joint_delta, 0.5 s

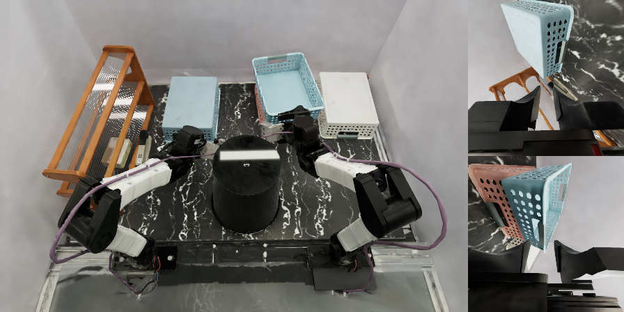R joints 23 88 43 25 14 -85, 433 -200 170, 93 13 -34, 33 6 94, 54. L joints -32 83 45 -3 -25 71, 371 201 132, 81 2 -59, -59 1 -81, 25. Camera -180 4 940, 51 2 -86, -1 -100 -2

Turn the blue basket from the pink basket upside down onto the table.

R484550533520489499499 L500500500500500500501
